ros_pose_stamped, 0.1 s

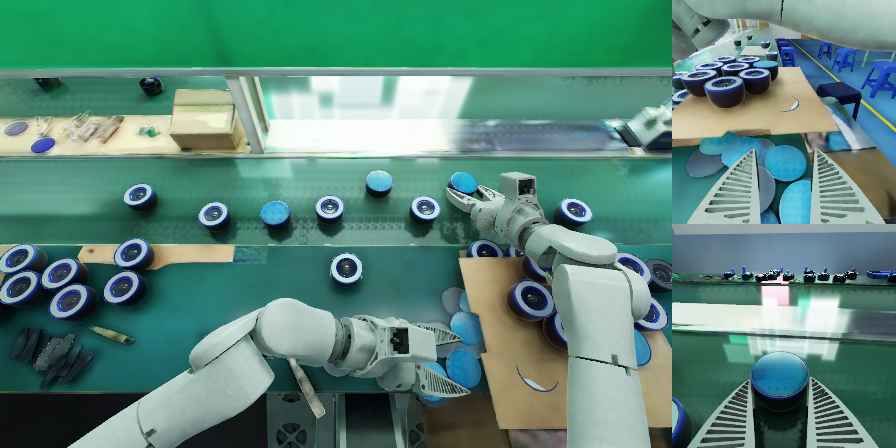R 739 -268 20, 84 12 -53, 14 -99 0, 69. L 334 -148 44, -8 -86 -51, -100 9 0, 71. Camera 286 63 593, 52 0 -85, 0 -100 0
right_pose: {position: {x: 0.7387, y: -0.2676, z: 0.0204}, orientation: {x: -0.873, y: -0.063, z: -0.483, w: 0.034}}
right_gripper: {position: 0.0687}
left_pose: {position: {x: 0.3341, y: -0.1480, z: 0.0440}, orientation: {x: 0.588, y: -0.639, z: 0.335, w: 0.367}}
left_gripper: {position: 0.0714}

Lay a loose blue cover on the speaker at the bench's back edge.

right_pose: {position: {x: 0.7388, y: -0.2676, z: 0.0205}, orientation: {x: -0.873, y: -0.062, z: -0.483, w: 0.034}}
right_gripper: {position: 0.0654}
left_pose: {position: {x: 0.3344, y: -0.1482, z: 0.0443}, orientation: {x: 0.587, y: -0.639, z: 0.335, w: 0.367}}
left_gripper: {position: 0.0721}
